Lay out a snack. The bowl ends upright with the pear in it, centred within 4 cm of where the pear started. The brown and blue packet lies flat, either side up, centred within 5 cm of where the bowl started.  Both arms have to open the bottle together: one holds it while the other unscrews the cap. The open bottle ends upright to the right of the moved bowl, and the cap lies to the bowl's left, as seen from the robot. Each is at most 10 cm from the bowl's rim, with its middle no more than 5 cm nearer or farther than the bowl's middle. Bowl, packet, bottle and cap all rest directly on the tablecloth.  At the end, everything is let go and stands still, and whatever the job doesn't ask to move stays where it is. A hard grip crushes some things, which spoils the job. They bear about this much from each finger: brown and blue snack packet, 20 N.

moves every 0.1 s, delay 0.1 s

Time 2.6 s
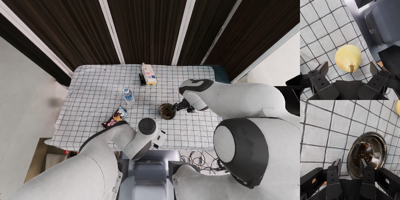C566 R546704319453588492414452485040e560558250 L498697271500600500450500413085e442549216

R497505502 L501520501
R499502501500500500460 L501509501
R499501501500500500460 L501504501
R499500501500500500464 L501501501500500500460
R499500501500500500474 L500500501500500500460
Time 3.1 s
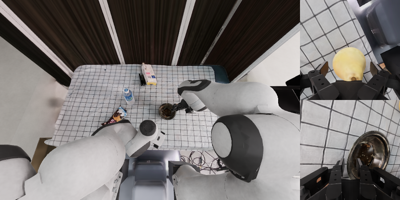C566 R545707319453588492414452485021e560560252 L498704271500600500450500413084e447550227

R499500500500500500484 L500501501500500500460
R500499500500500500490 L500500500500500500460
R500490500500500499490 L500499500500500500460
R500481500500500499490 L499498499500500500460
R500473499 L499487499500500500460
